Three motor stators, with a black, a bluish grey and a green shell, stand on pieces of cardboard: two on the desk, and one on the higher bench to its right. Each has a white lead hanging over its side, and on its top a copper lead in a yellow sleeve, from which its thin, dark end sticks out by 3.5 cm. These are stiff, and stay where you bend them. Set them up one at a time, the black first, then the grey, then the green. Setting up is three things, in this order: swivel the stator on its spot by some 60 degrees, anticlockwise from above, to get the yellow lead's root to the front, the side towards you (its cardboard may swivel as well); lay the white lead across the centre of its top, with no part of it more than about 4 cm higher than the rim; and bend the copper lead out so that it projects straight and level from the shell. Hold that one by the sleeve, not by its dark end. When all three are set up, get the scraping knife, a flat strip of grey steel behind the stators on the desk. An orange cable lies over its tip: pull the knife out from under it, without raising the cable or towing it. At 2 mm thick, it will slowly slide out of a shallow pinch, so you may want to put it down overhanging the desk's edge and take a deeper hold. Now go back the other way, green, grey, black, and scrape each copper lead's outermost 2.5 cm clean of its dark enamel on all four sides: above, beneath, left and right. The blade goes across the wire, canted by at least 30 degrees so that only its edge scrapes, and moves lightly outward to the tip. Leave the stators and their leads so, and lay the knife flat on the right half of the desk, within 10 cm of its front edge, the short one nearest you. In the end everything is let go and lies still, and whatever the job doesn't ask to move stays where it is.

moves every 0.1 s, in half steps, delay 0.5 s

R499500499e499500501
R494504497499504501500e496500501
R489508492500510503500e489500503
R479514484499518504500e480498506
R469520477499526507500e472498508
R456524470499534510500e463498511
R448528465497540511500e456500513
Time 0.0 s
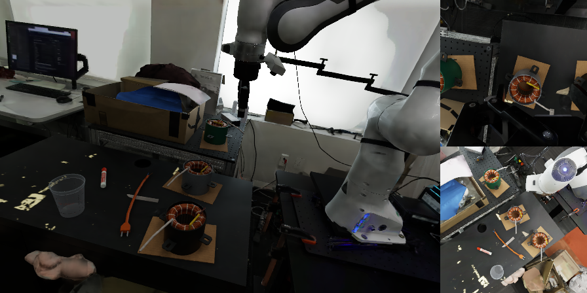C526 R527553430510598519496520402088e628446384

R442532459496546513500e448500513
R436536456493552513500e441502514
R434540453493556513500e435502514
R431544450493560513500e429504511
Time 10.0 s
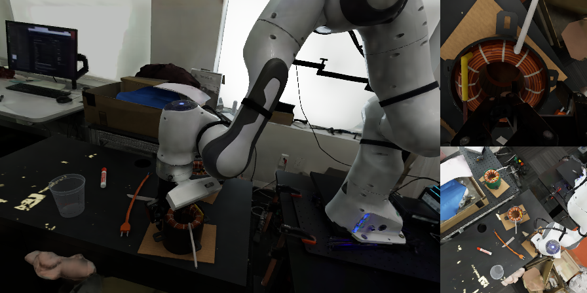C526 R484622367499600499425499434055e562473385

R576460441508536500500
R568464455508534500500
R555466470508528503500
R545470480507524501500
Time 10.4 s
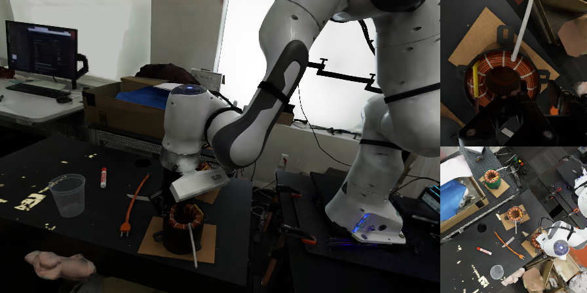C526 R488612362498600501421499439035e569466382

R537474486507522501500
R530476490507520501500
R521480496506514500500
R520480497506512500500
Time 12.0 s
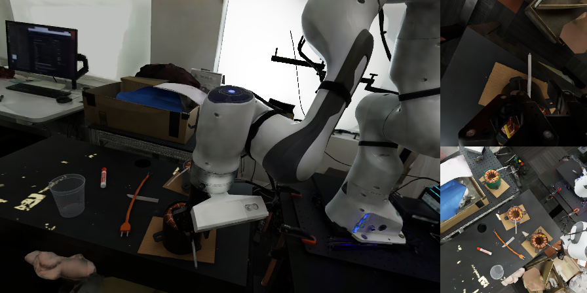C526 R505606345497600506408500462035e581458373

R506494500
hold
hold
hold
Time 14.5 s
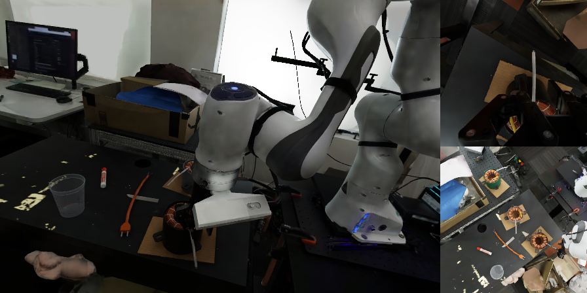C526 R506605346498600508406501465035e582457373

R484550504504500504500
R484538504504500504500
R486522503503500506500
R487512501
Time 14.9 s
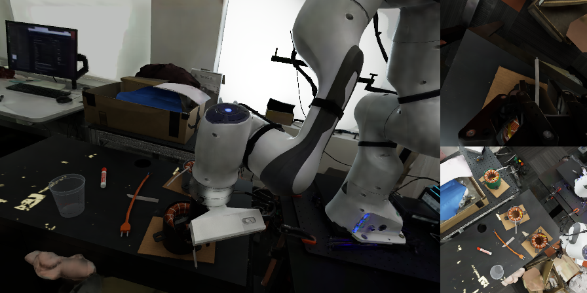C526 R506615345499600508406502465035e576462371

R490506501
R492502503
R492502503501498504466
R493502501503498503466
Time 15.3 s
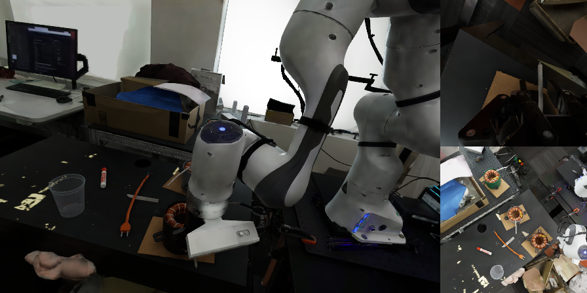C526 R506622346499600509406502466035e571466369

R496502501501498501469
R497502500501500501478
R500502500500500500487
R500500500500500500494
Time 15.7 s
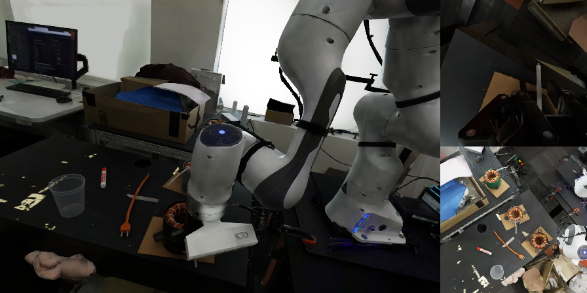C526 R505623346498600509406501466034e570467368

R500500500500500500495
R500500500500500500495
hold
hold
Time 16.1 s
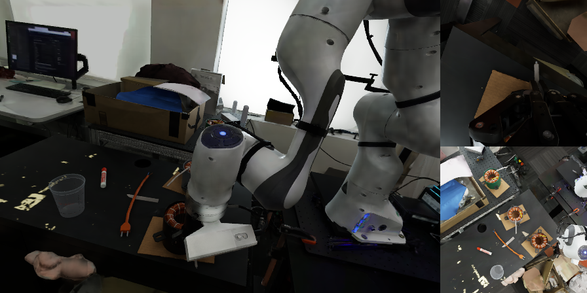C526 R504623346497599510406501465006e570467368

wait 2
R504496499496494499495
R507492499490488496495
R514486500484478493495
R520478500476470490495
R525470503472464486495
R530460504467460484495
R531454509469456483495
R533450513470452482495
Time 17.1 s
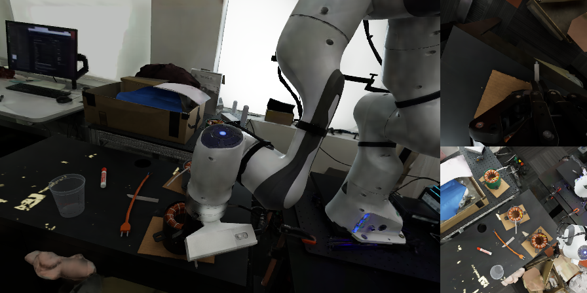C526 R504623346497600509407501463006e569467369

R531448517473450482495
R530448521475450480495
R525448525480450480495
R523450528480450480495
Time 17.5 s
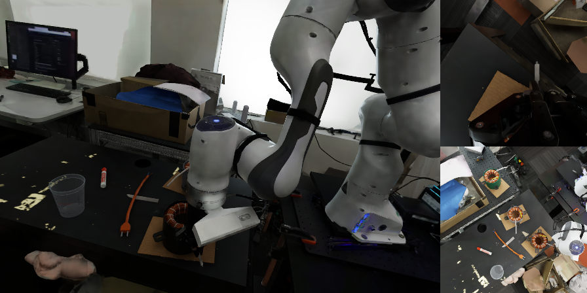C526 R507622347504600496414502449006e568467379

R517454531484448482495
R514458531486448483495
R510466533489446486495
R507472533492444489495
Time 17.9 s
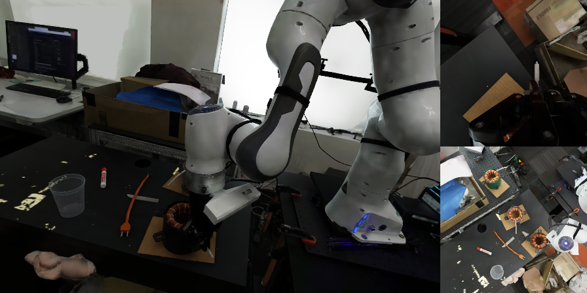C526 R511619348516598485429501430006e569466390

R507478535494442494495
R504482535496442496495
R503482537496442499495
R500482537496442499495
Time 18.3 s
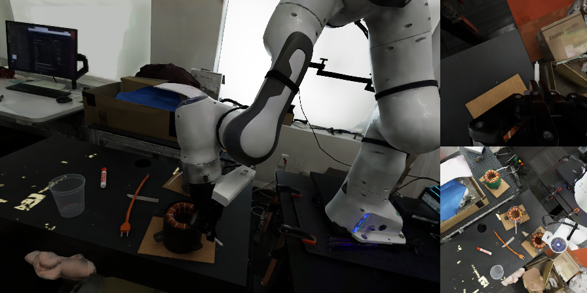C526 R515615353528595485449502414006e570466394

R496482538496440499495
R493482538497440497495
R490484538497440497495
R489484537499440499495
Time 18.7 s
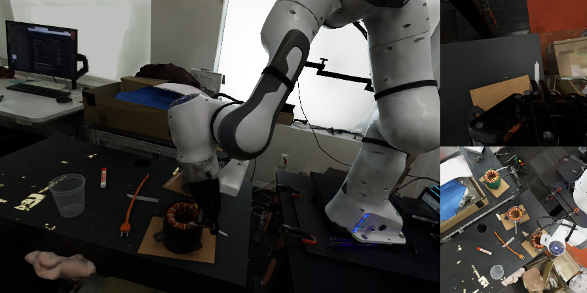C526 R517614357535594492474502404006e570466395

R486484537499442499495
R484484535499442499495
R480484534499442499495
R477484534497440497495
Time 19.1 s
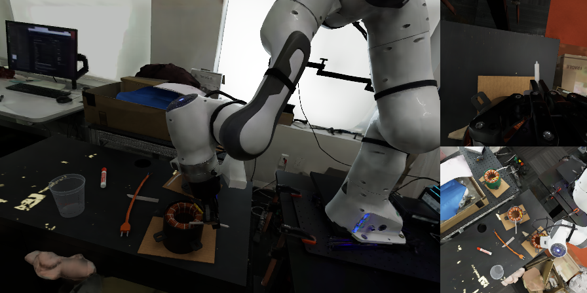C526 R517614362536593502502502400006e570466395

R476484532497440497495
R475484531497440497495
R472484528499442499495
R469484528499442499495
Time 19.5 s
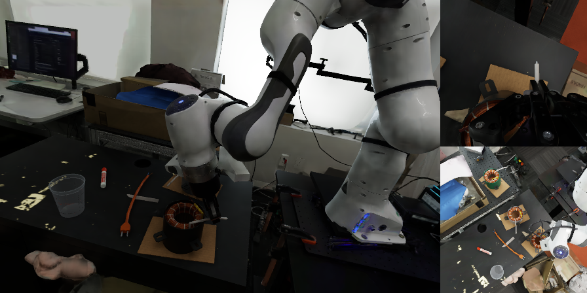C526 R516614367534593512530502404006e570466395

R467484527499442499495
R466484525499440499495
R465486521499440499495
R463486520499440499495
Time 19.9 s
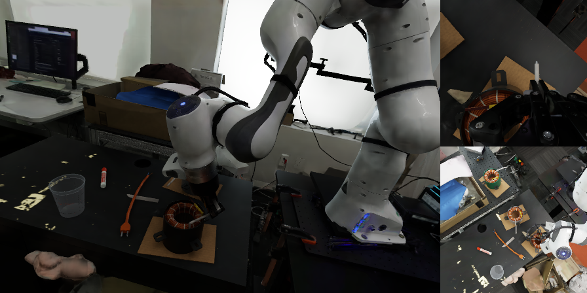C526 R514614372529593521555501417006e570466395

R462486518499442499495
R460486514497442500495
R459488513497440500495
R459488510497440500495
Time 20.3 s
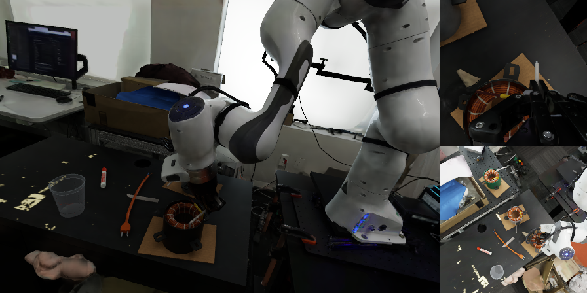C526 R511614376523593529576501435006e570466395

R459488507497440500495
R460488506497442500495
R459492504494442500495
R460496503494442500495
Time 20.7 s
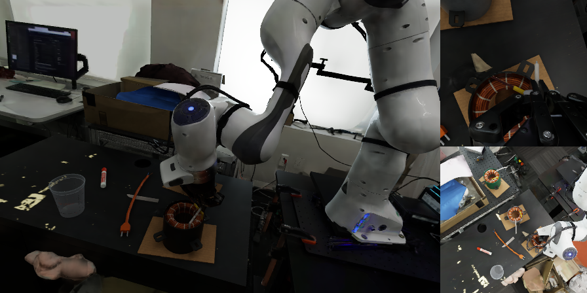C526 R506613379514593534591501459006e570466395

R460504503490442499495
R462510504487442499495
R465514501487446499495
R467516501489448497495
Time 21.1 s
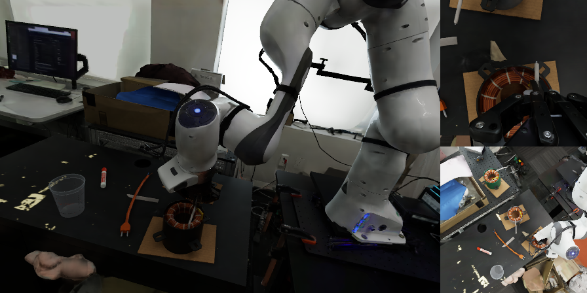C526 R501613380505593537599500486006e570467396

R472512500492458497495
R477508500494464497495
R484506501496476499516
R490502504499484499516
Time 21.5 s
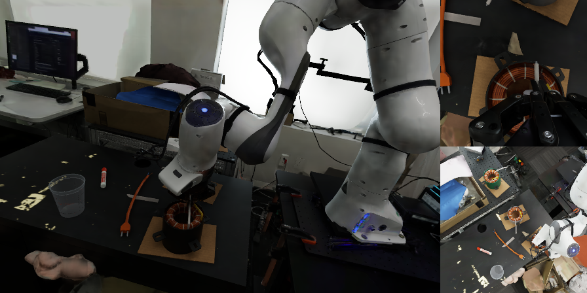C526 R496614380495594534599500515006e569467397

R493502504499490499514
R494498503499492499506
R494484503494494497500
R496472501490496496500
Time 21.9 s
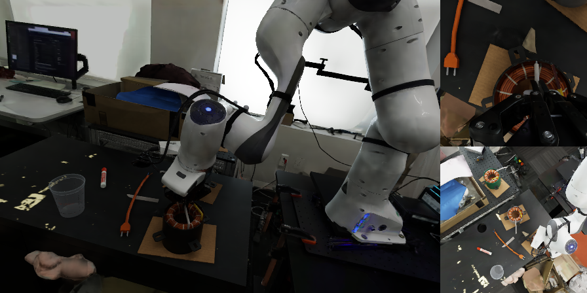C526 R492616379489595529594500534007e569469399

R501456501483496494500
R507442499479496490500
R524434499476490487505
R541432499475482486505
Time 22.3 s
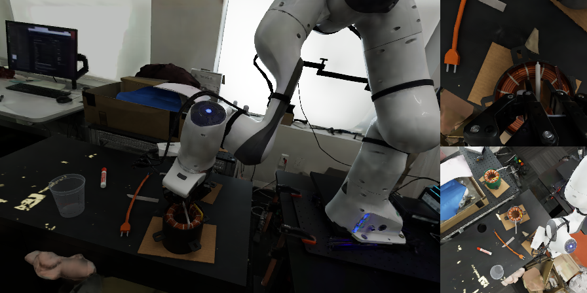C526 R492616379488595529593500537022e568469400

R557444497476478487500
R562456497482478490500
R561468499486482491500
R555474496490484493500
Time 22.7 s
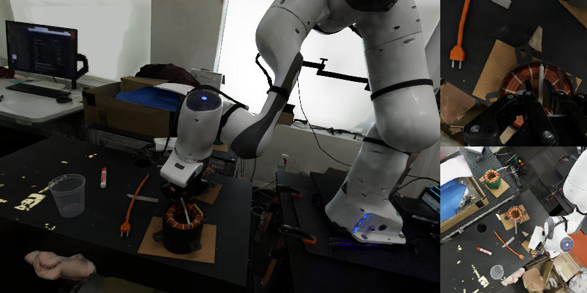C526 R490613379491597521592500539022e570468403

R547478496493488493500
R542480497494488494500
R541480499494490494500
R541480499493490493500
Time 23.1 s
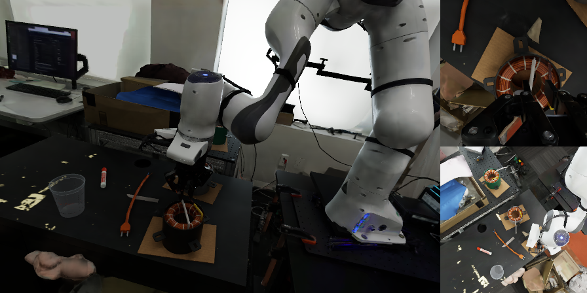C526 R493606379495600508588501548027e577464407

R540480500494490494500
R534482503496492496500
R530486504
R525488503
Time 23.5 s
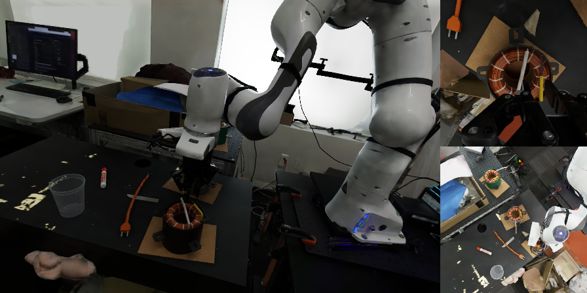C526 R497605378497600503585501553027e580463409

R524488501
R523488500
R523488500
R520490503
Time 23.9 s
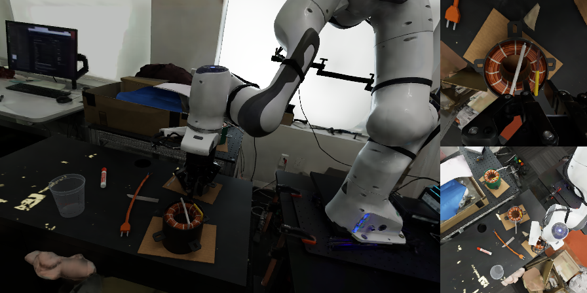C526 R499603378498600500582501557027e582462410

R513492504
R506494503
hold
hold
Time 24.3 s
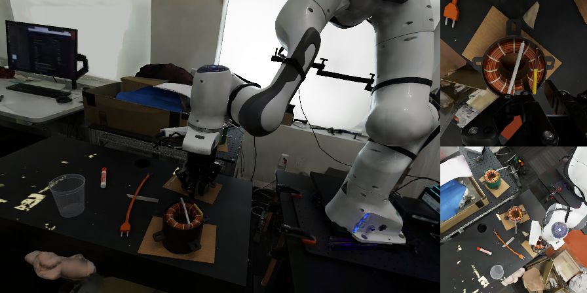C526 R500603378499600499582501558027e583461410

R497502497
R497504497
R497504497
R497504497
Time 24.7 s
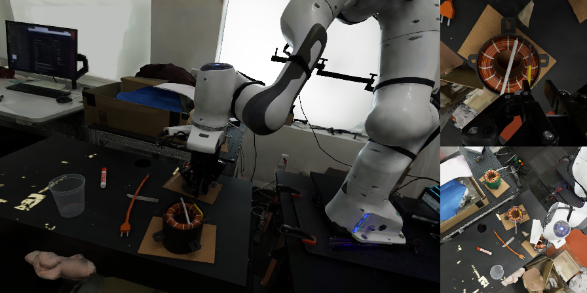C526 R503602378500600500582500558027e585459407

R497504497
R497504497
R497504497
R497504497
R497504497
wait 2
R496500501
R494498503
R496498504
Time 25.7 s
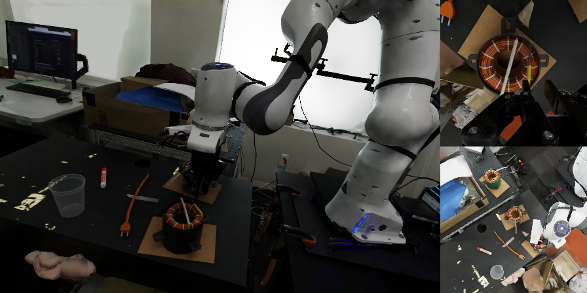C526 R503602378499600500582500558027e585459407

R497498503
hold
hold
hold
R501514501
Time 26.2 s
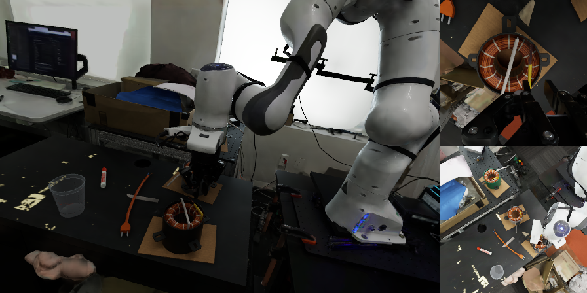C526 R503602378499600500582501558027e585459408

R501528501
R500546500503498500500
R496558496
R494558492
R493554490
R492546492
R492540494
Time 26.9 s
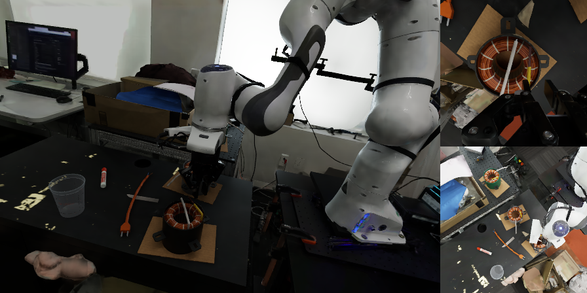C526 R503603379500600500581500558027e584460408

R492532494
R493524493
R493514493
R493508493
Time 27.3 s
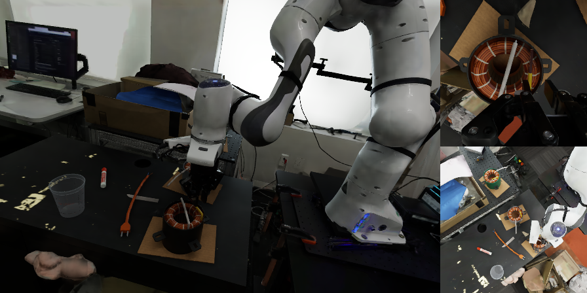C526 R503611379500600500580500559027e579464411

R493502496
R493500496
R494500497503502503474
R496500496503502503474
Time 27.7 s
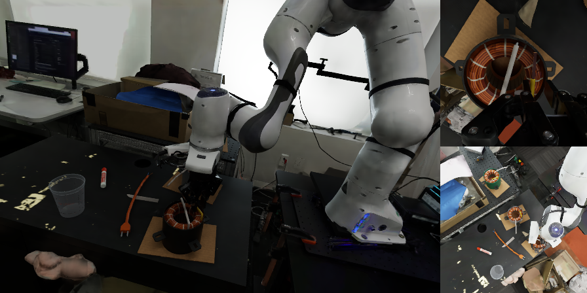C526 R503616379501600500581500559027e575468412

R496500496503502503477
R497500497503500503486
R500500500501500501494
R503500500500500500495
